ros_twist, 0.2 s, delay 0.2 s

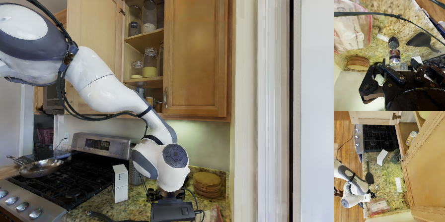R 561 -214 142, 53 35 -77, -53 85 2, 88. Camera 48 -461 519, 90 43 1, 43 -90 2

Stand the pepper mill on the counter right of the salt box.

twist: {linear: {x: 0.023, y: 0.017, z: -0.036}, angular: {x: 0.01, y: 0.01, z: 0.03}}
gripper: {position: 0.088}
